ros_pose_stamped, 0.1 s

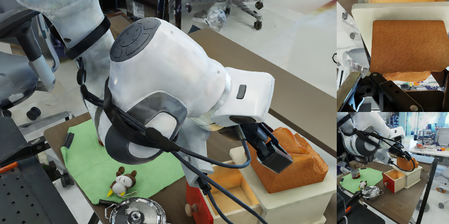R 673 -175 171, 66 -22 -72, 32 95 0, 73. Camera 271 -428 614, 43 63 -64, 83 -56 0
pose: {position: {x: 0.6730, y: -0.1751, z: 0.1712}, orientation: {x: 0.153, y: 0.915, z: -0.061, w: 0.370}}
gripper: {position: 0.0734}

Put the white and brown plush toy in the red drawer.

pose: {position: {x: 0.6678, y: -0.1732, z: 0.1753}, orientation: {x: 0.152, y: 0.915, z: -0.061, w: 0.370}}
gripper: {position: 0.0729}
